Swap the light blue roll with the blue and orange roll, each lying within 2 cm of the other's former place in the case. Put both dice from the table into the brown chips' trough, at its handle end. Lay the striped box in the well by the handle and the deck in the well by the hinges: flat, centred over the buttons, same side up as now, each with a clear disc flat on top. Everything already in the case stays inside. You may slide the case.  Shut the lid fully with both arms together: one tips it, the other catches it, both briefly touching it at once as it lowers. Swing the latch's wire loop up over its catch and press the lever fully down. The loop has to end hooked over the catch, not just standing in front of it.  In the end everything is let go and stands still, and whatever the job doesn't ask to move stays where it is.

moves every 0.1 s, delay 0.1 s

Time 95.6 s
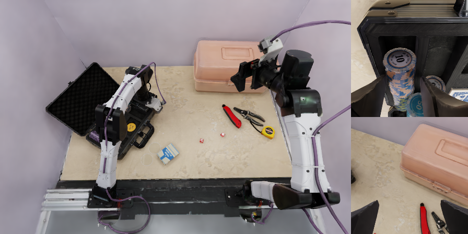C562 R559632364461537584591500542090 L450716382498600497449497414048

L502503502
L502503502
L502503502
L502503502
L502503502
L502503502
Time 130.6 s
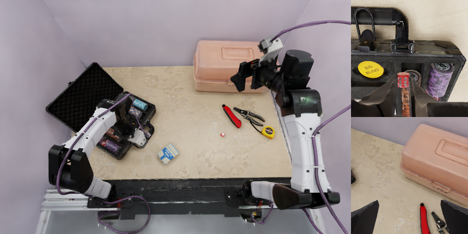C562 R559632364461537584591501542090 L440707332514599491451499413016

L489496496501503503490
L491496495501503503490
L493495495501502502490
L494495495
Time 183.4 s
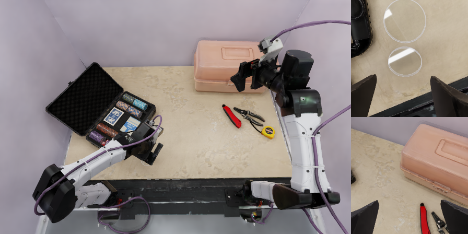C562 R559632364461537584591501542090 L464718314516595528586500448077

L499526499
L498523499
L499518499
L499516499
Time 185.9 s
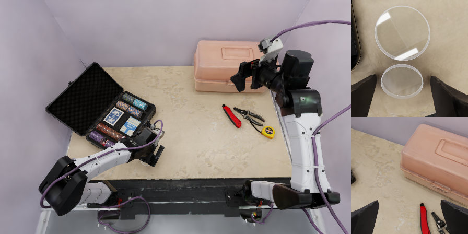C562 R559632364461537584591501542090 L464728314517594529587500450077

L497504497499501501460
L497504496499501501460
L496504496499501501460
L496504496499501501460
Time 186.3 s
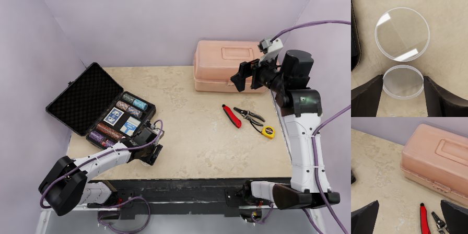C562 R559632364461537584591501542090 L464728315517594530587499451058

L496504496498501502460
L496504496
L497504496
L497480496
L497457496
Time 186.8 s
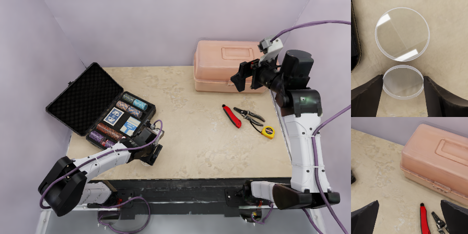C562 R559632364461537584591501542090 L464728315517594530587499451058

L496435496
L500417501
L489427509501501500490
L475446513499501502490
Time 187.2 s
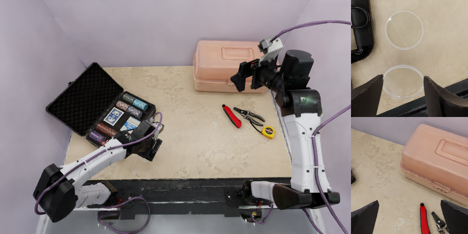C562 R559632364461537584591501542090 L466708317519593532587499451058

L464472518498501504490
L462485524498502503490
L468490528500505501490
L481491523501507500490
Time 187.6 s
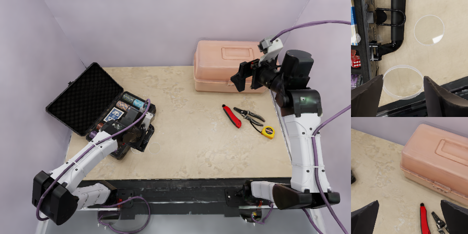C562 R559632364461537584591501542090 L453704325512594531590503456058

L484489526502507499490
L485487531504507497490
L479486540505506497490
L484487533505505497490
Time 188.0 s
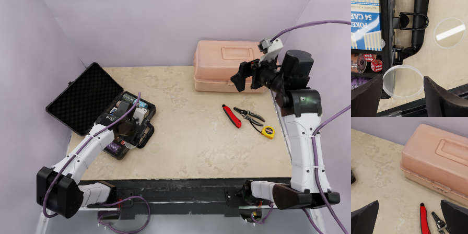C562 R559632364461537584591501542090 L445704331511595530589504455058

L486487535506507497490
L486487537507507496490
L479486544508506496490
L484486537507505497490
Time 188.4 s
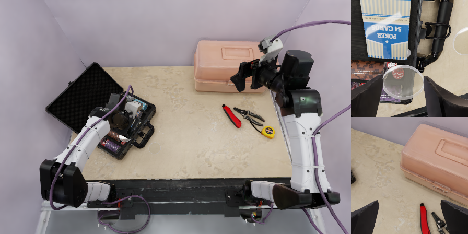C562 R559632364461537584591501542090 L438705340512594531589504454058

L485486537508506497490
L485486539508506497490
L478486545508505497490
L482486538507504497490
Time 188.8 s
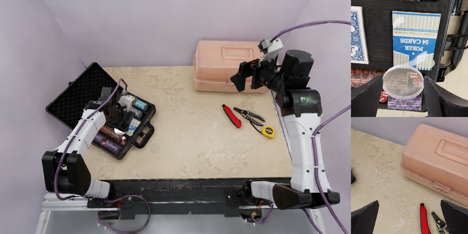C562 R559632364461537584591501542090 L431705349512594533589505454058

L483486538507505497490
L484486536507506497490
L482485539508505497490
L482487535507504497490
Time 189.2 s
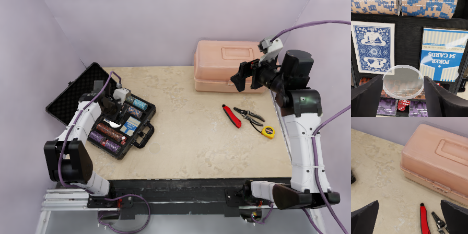C562 R559632364461537584591501542090 L424705358512593535588506454058

L490487526506504497490
L495491522505505497490
L497495518503505497490
L497498517502504497490
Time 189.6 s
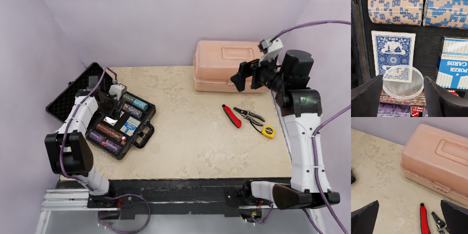C562 R559632364461537584591501542090 L421706363513593535588506452058

L496498517502503497490
L497495516503503497490
L497493515504503497490
L497492515504503497490
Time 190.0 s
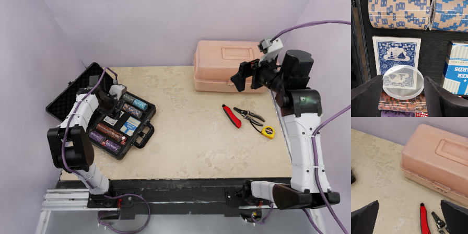C562 R559632364461537584591501542090 L419709364513594532588504452058

L497493515503503497490
L498493515504502497490
L499491513504502497490
L500489511504502497490
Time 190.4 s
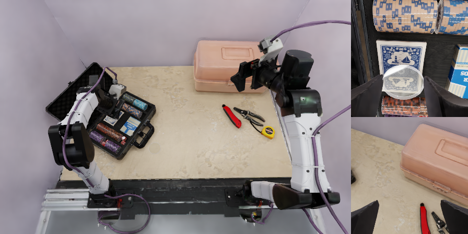C562 R559632364461537584591501542090 L418711366513594531588503452058

L501488511504503497490
L501488511504503497490
L501488510504502497490
L501488509504502497490
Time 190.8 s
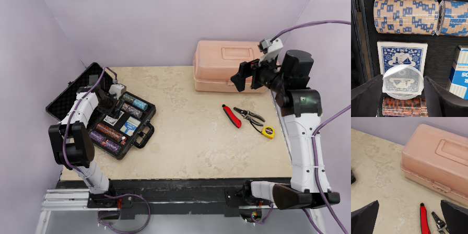C562 R559632364461537584591501542090 L418711367514594532587503451058

L501489507504502498490
L501493503502502498490
L501497500
L501498499
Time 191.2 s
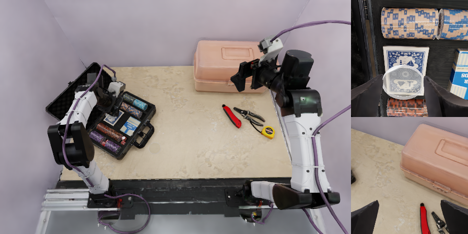C562 R559632364461537584591501542090 L419709369517592535587503450058

hold
hold
hold
hold
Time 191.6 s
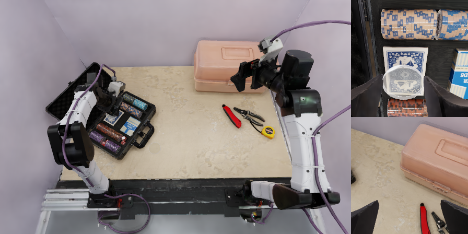C562 R559632364461537584591501542090 L419708369517592534586503450058

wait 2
L500505499498499501490
L500509500497499501490
L500513500496499500490
L499515500496500500490
L499514500496500501490
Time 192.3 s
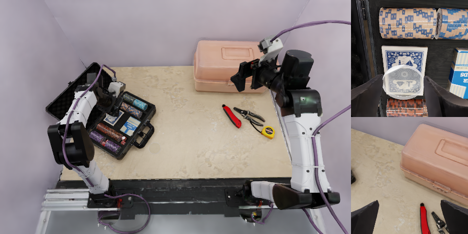C562 R559632364461537584591501542090 L419710368517593533586502450058

L500513500496500501490
L500513500496499501490
L500514500496499500490
L499514500496499501490
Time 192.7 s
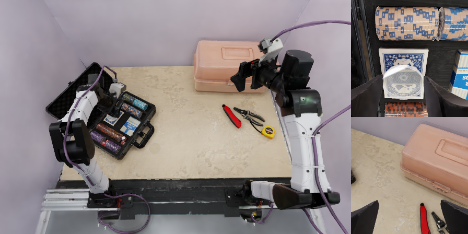C562 R559632364461537584591501542090 L419712368518594530586500450058

L499511500497500501490
L499508501
L499506501
L499506501
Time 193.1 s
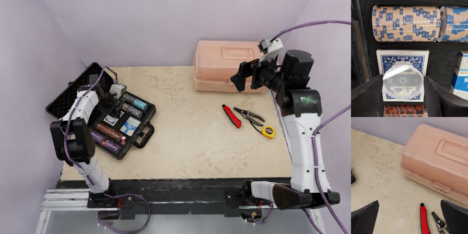C562 R559632364461537584591501542090 L419714368518594529586499450058

L500506501
L499506501
L499506500
L500506500
L500506500
L499505500
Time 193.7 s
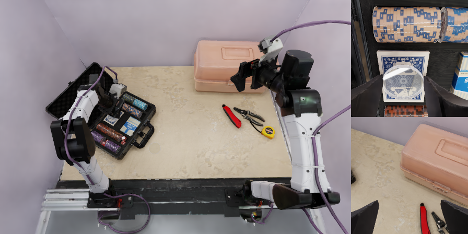C562 R559632364461537584591501542090 L419714368518594528586499450058

L499505500
L499505500
L499505500
L499505500
L499504500
L499504500
L499504500
L499504500
L500504500
L500504500
L500504500499500500519
L499504500499499500519
L499504500499499500518
L501505497
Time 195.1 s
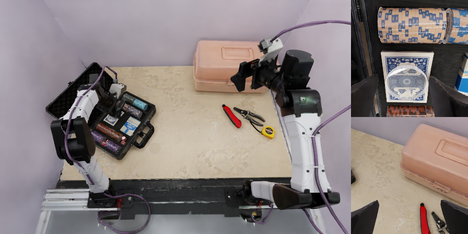C562 R559632364461537584591501542090 L417714369516594529587501450075

L502504496
L502504496
L503504496
L503484496
L504463495
L515458487498503499500
L526455479499506500500
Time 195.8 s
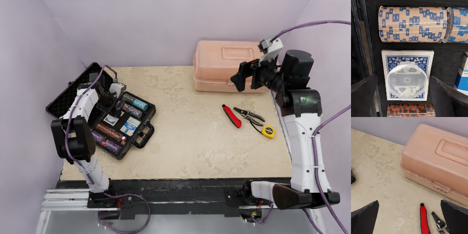C562 R559632364461537584591501542090 L418711369516595527587500450075

L528464476499507501500
L533468471500508501500
L533472468501507502500
L533477465501507502500
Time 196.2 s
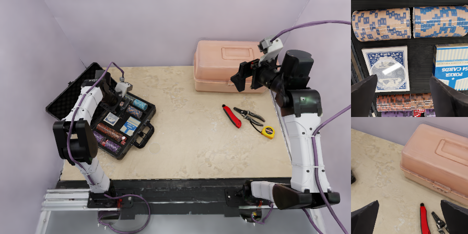C562 R559632364461537584591501542090 L427707364517596522582499443075

L536479464500508502500
L537479466501508502500
L535480466501508502500
L535482465501508502500
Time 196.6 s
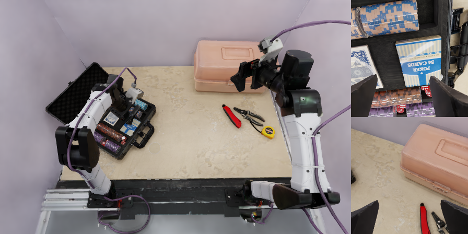C562 R559632364461537584591501542090 L440706355517597518575499434075

L534483465501507501500
L534484465500507501500
L533488466500507501500
L533492466500507502500
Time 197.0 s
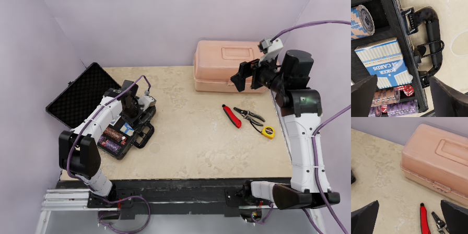C562 R559632364461537584591501542090 L452706346516598514568499426075

L529495467500507502500
L528499470501507501500
L527502474502507500500
L526503478503506500500
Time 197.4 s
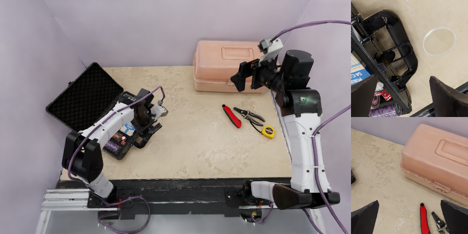C562 R559632364461537584591501542090 L461711336513599507559497420075

L519496488504504499500
L516496492505503498500
L513497494504502498500
L513500491503502498500
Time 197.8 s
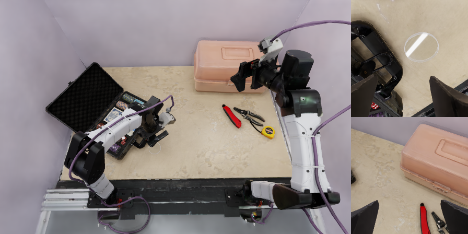C562 R559632364461537584591501542090 L466714332513599507555498417075

L513500491503503498500
L512499493502502499500
L509499495
L508498496502501499500
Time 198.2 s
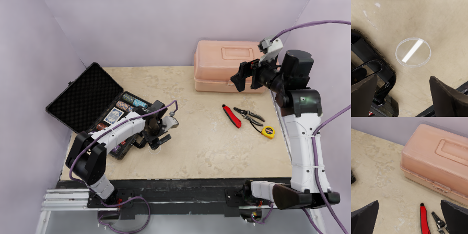C562 R559632364461537584591501542090 L470716329513599506552499415075

L508498495
L507498494502502499500
L507498494
L505497496
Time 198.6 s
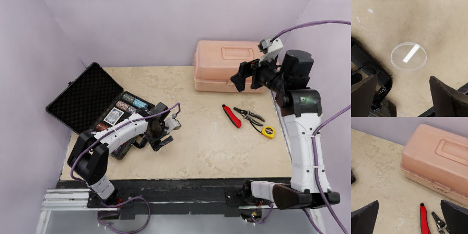C562 R559632364461537584591501542090 L472718328513599506550499414075

L503495498
L501494498
L501493498
L501493498
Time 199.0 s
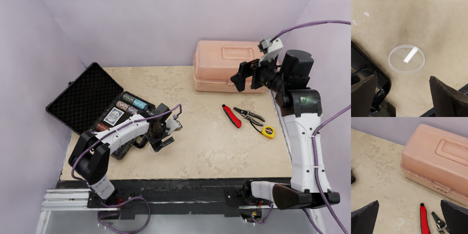C562 R559632364461537584591501542090 L472718328512599506550499413075

L501493498
L501493498
L500493499
L500493500
L500493500
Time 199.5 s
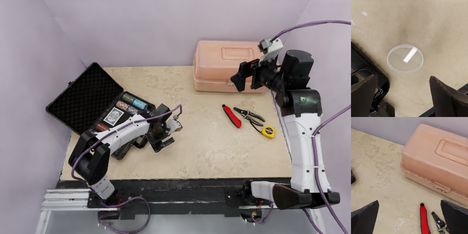C562 R559632364461537584591501542090 L473718328513599507550499414075

L500495500
L499498499
hold
hold
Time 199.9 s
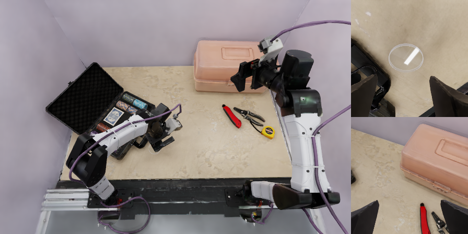C562 R559632364461537584591501542090 L473716328514599508550500414075

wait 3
L499512499
L500520499
L501525500
L505524504
L507522507
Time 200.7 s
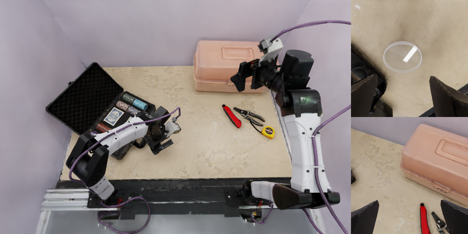C562 R559632364461537584591501542090 L471721326512599506550499414075

L507521507
L506518506
L506516506
L505515506
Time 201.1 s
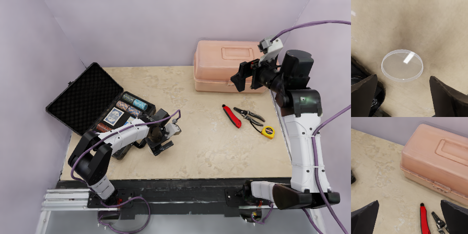C562 R559632364461537584591501542090 L472725326513599507550499414075

L505516505
L504517505
L504515504
L504512504
